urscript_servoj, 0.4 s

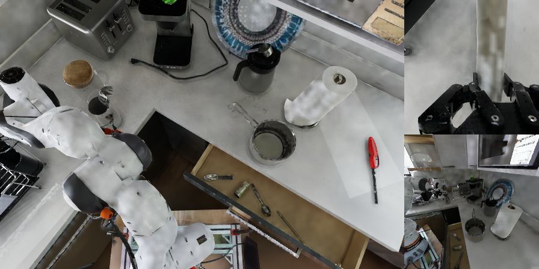R joints 26 35 25 -87 -4 126 127, 482 551 49, -6 21 -98, 98 18 -3, 42. Camera 85 -85 1015, 34 0 -94, -1 -100 0
servoj([0.4563, 0.6090, 0.4293, -1.5194, -0.0740, 2.2023, 2.2201])
rq_move(134)

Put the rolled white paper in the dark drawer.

servoj([0.4494, 0.2233, 0.3716, -2.0541, 0.0519, 2.4403, 2.4619])
